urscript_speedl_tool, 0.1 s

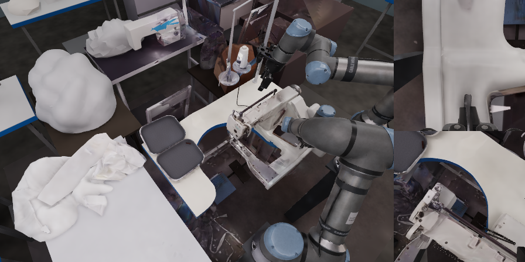R 300 753 812, -25 97 7, 30 1 95, 87. L 609 1131 697, 0 100 0, -62 0 79, 7. Camera 1201, -1 81 58, 100 1 0

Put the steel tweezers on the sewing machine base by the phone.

speedl(in_tool([0.000, 0.000, 0.000, 0.00, 0.00, 0.00]), a=5) # right
rq_move(1) # right
speedl(in_tool([-0.001, 0.001, 0.009, 0.00, 0.00, 0.00]), a=5) # left
rq_move(255) # left
